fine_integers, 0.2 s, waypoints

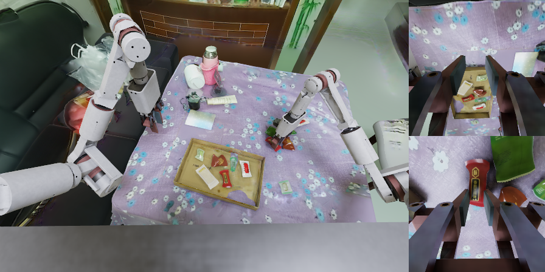R 523 -313 24, -1 0 -100, 61 -79 -1, 21. L 498 145 198, 1 -1 -100, 95 -30 1, 30. Base. Head 0 57. Camera 117 1 716, 54 -2 -84, -1 -100 1
52348,-31326,2429,-29731,-10103,202,2082,49777,14502,19750,25208,18543,-39,2990,0,0,0,0,10000

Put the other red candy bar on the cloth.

50519,-32979,7619,-29663,-10060,-96,1653,49827,14596,19728,25290,18430,13,3044,0,0,6,0,9944
